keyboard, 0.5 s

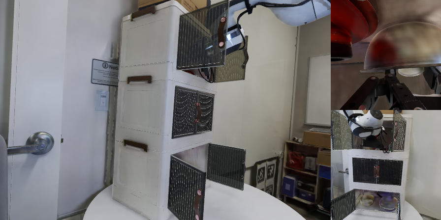R -3 -184 853, -87 43 25, -31 -8 -95, 45. Camera 440, 0 2 100, 100 -6 0

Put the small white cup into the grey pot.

> a1 x42
